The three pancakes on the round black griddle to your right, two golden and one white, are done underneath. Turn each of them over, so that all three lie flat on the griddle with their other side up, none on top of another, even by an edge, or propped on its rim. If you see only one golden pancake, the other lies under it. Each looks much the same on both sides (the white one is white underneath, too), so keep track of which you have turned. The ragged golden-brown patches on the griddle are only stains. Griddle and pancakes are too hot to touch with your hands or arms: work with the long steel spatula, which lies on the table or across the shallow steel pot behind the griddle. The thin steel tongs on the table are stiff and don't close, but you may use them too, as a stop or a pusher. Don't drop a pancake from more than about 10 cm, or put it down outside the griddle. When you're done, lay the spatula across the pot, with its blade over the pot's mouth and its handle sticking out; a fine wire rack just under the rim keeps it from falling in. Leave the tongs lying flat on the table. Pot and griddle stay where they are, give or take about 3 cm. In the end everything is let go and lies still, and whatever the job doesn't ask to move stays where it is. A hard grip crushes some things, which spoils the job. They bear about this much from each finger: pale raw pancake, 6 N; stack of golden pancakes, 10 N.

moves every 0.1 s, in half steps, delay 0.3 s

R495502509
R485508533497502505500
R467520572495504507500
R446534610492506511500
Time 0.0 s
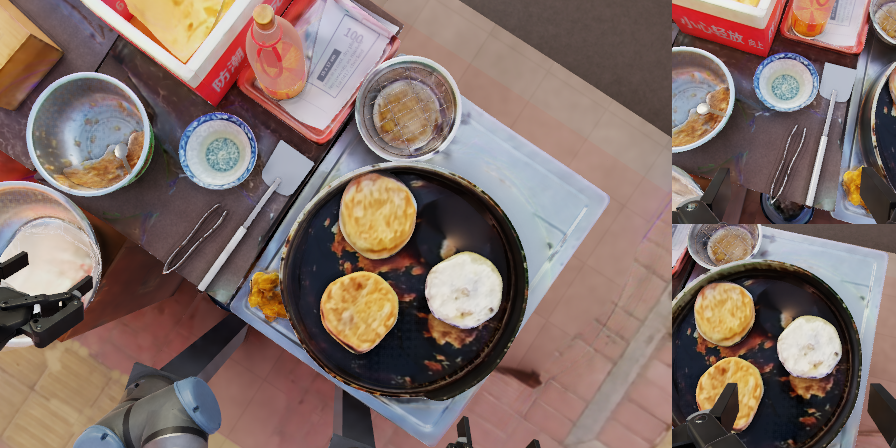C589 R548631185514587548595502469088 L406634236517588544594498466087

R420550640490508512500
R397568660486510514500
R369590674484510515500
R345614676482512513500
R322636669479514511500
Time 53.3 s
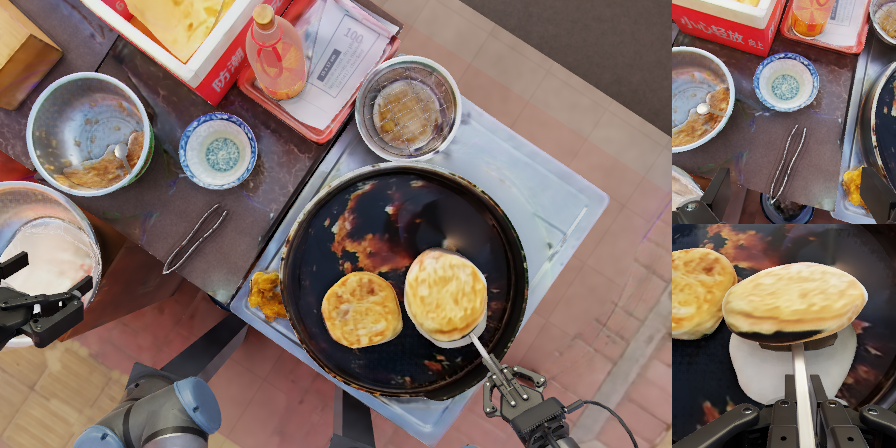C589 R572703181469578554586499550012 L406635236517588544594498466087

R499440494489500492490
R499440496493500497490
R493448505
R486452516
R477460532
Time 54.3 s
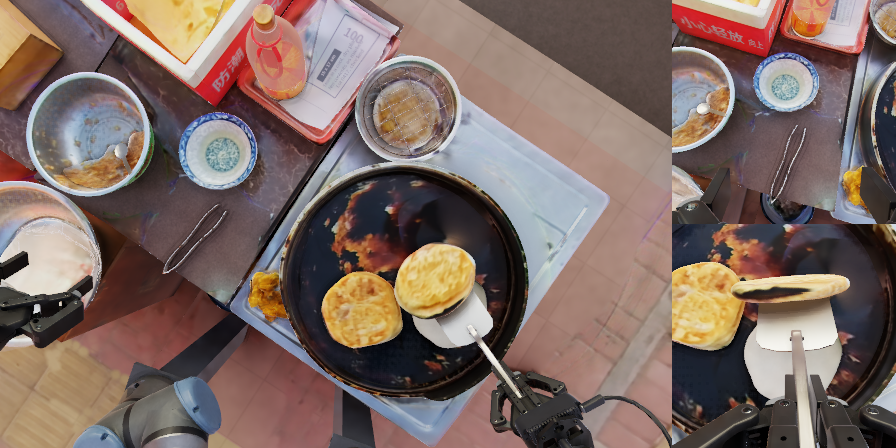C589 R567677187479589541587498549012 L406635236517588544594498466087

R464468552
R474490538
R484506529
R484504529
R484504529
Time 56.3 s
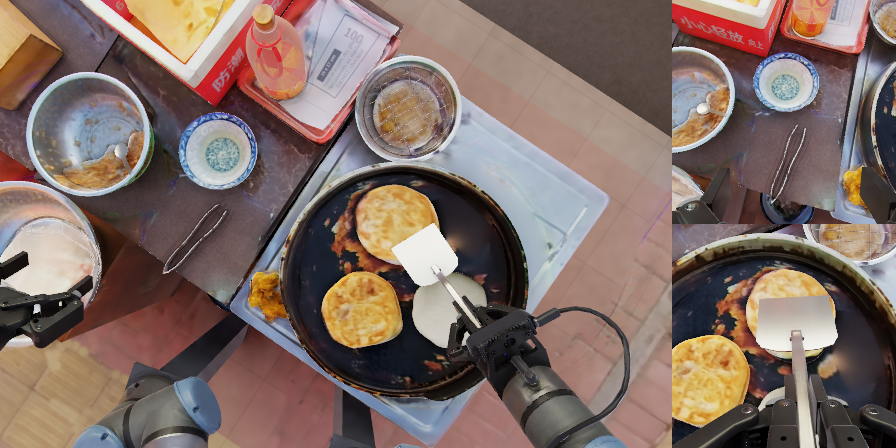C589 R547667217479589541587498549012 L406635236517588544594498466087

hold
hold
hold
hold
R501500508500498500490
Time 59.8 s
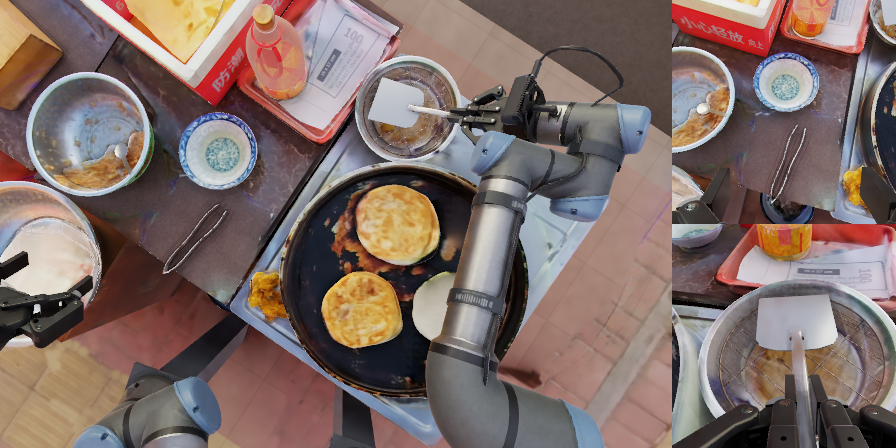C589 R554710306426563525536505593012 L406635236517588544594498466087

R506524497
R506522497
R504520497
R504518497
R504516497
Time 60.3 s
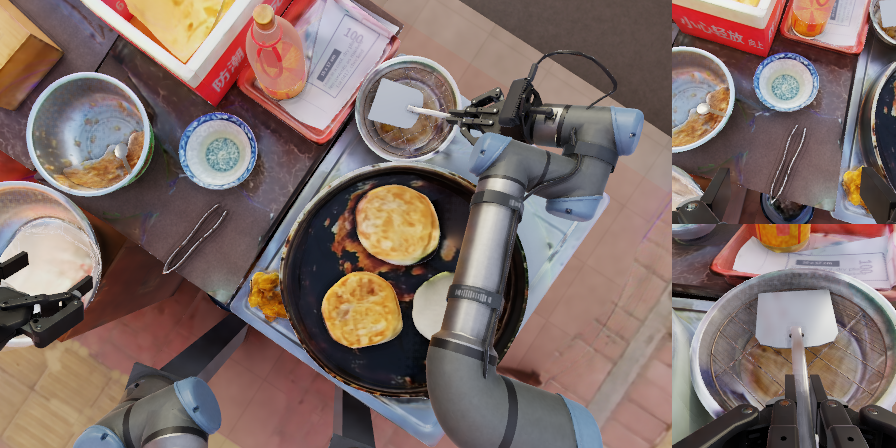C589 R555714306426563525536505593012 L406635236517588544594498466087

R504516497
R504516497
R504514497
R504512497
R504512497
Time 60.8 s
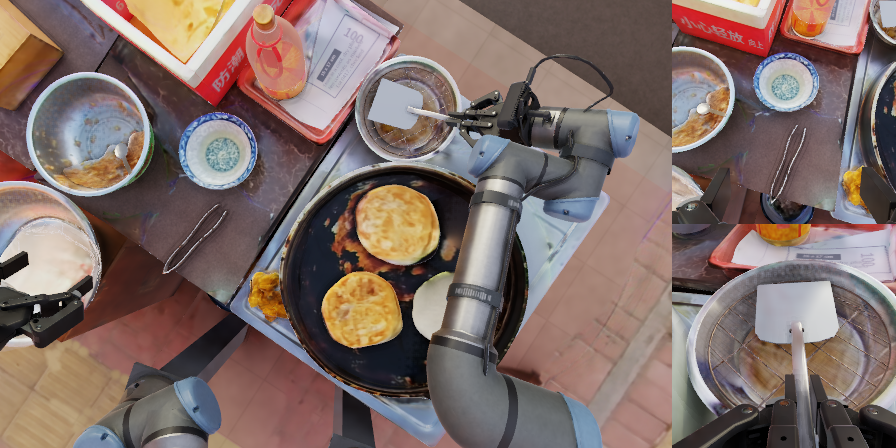C589 R555717306426563525536505593012 L406635236517588544594498466087

R502512498
R502510500
R502510500
R502510500
R504508497
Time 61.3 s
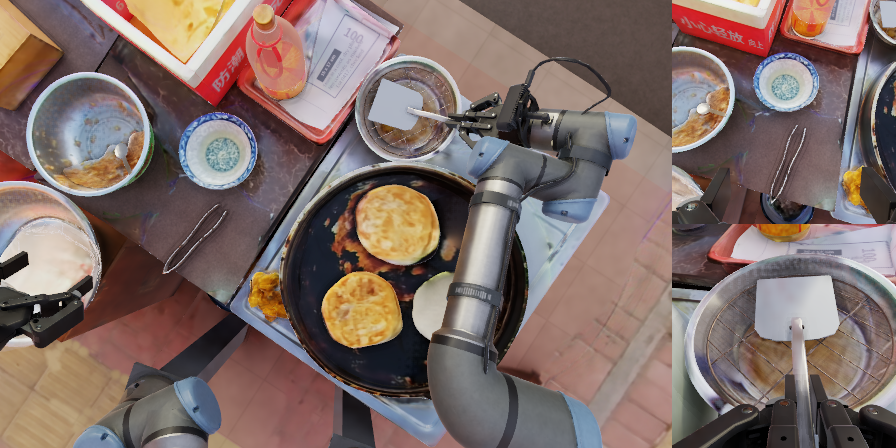C589 R556719306426563525536505593012 L406635236517588544594498466087

R504508497
R504508497
R502508500
R502510498
R502508498
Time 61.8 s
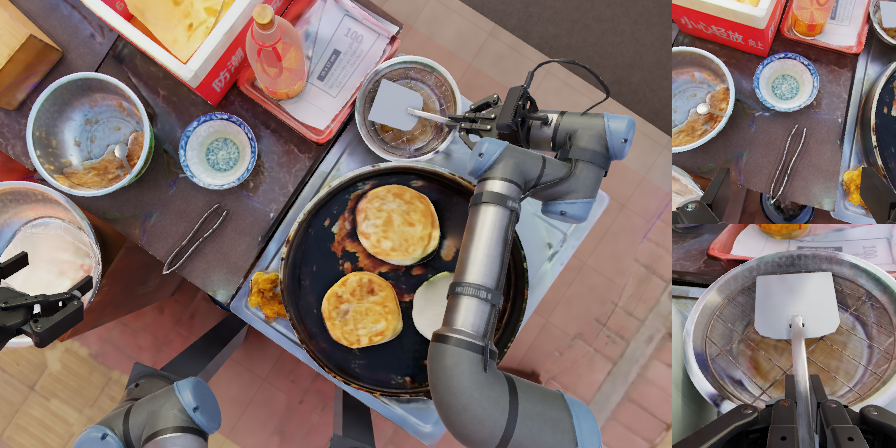C589 R556720306426563525536505593012 L406635236517588544594498466087

R502508498
R502506500
R502506500
R502504500
hold
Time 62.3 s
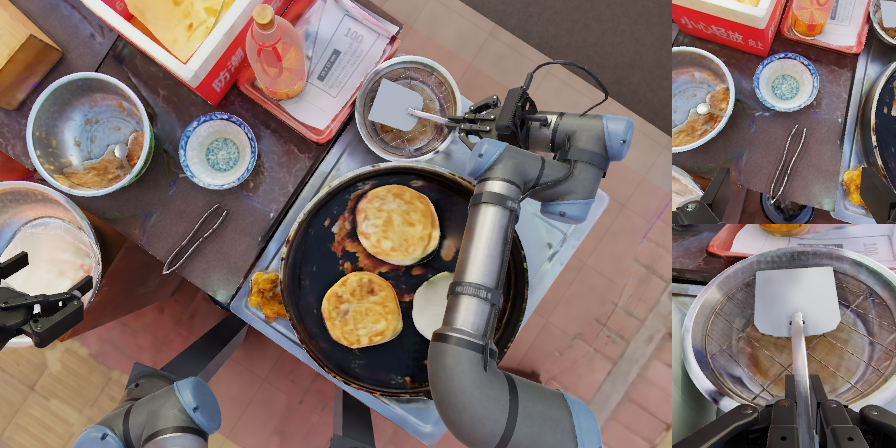C589 R556721305426563525536505593012 L406635236517588544594498466087

hold
R500502500498500500515
R500502498498498500515
R511468494498498500515
R521434493500500500505
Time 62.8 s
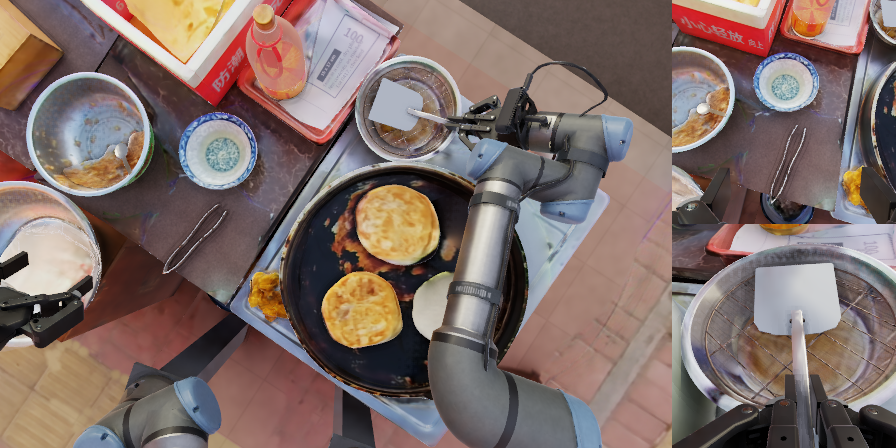C589 R556722305426563525536505593012 L406635236517588544594498466087

R535396489
R539380488
R541372488
R541374488
R525418492
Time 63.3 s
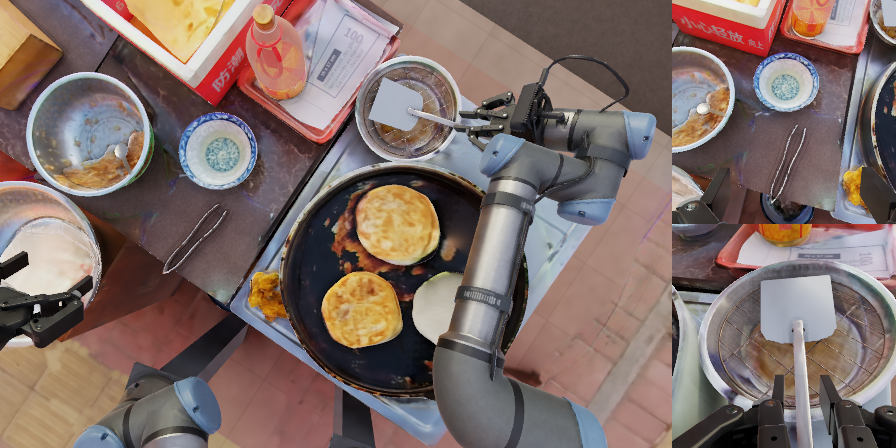C589 R561711304426563524536506593027 L406635236517588544594498466087

R512460496
R500494500
R498494500
R498494500
R498494500
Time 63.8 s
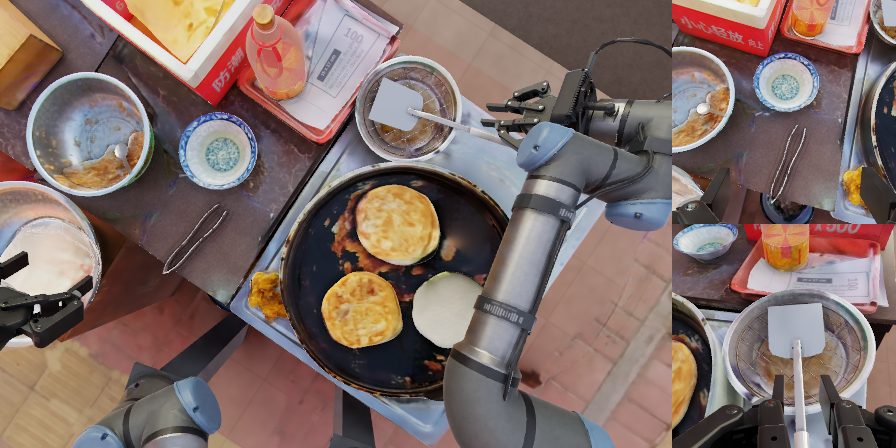C589 R567693302426563524536506593027 L406635236517588544594498466087

R500494500
R500496500
hold
hold
hold
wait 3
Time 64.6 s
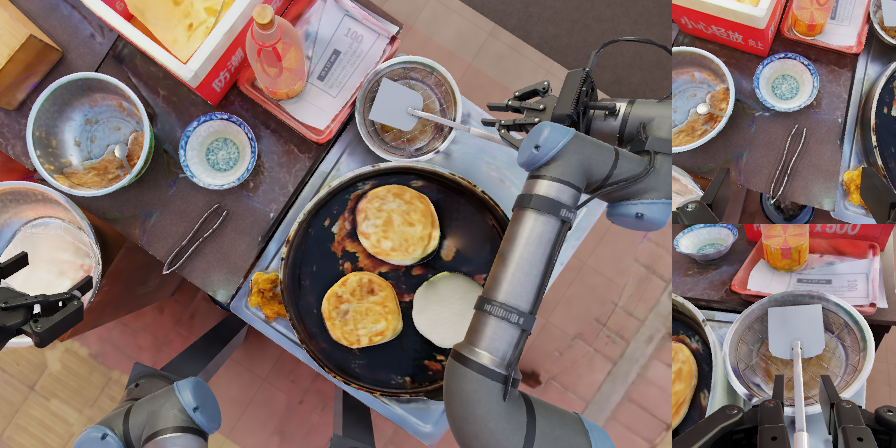C589 R567693302426563524536506593027 L406635236517588544594498466087

hold
hold
hold
hold
hold
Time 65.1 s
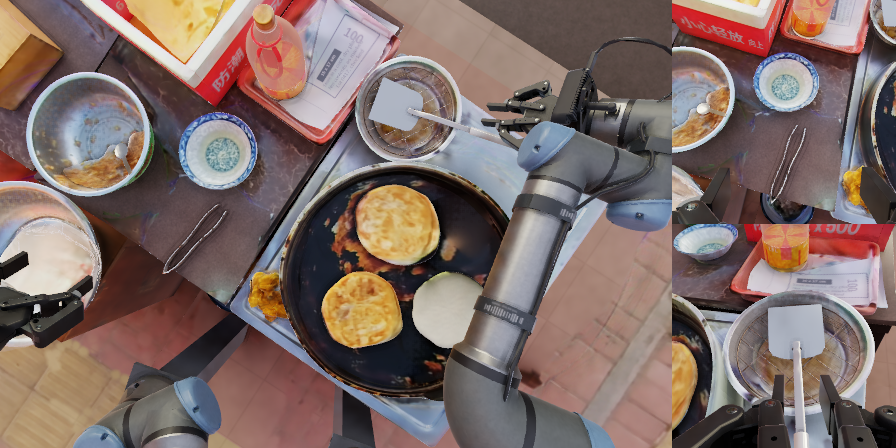C589 R567693302426563524536506593027 L406635236517588544594498466087

hold
hold
hold
hold
hold
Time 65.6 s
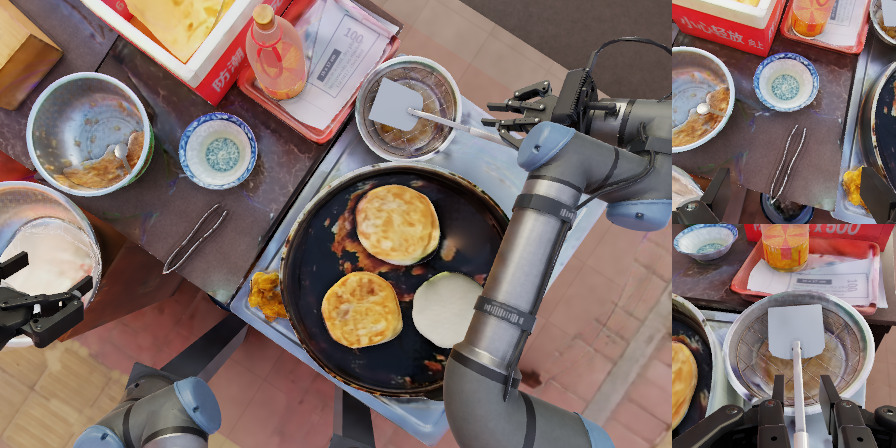C589 R567693302426563524536506593027 L406635236517588544594498466087

done
